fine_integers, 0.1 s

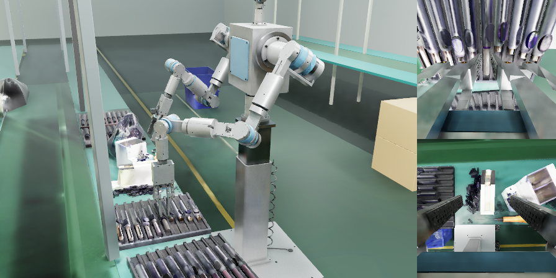R 468 -160 239, 42 1 -91, 0 -100 -1, 93. L 497 270 74, 0 0 -100, -100 -2 0, 20. Base. Camera 774 1719 920, -29 -89 -34, -95 30 0
46770,-15966,23875,-30598,4,-6781,9310,49675,27009,7398,-22367,22004,-15,2047,0,0,0

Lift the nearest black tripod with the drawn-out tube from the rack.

46771,-15964,23878,-30595,0,-6786,9310,49656,27034,5774,-22369,21984,-50,2286,-6,0,-2
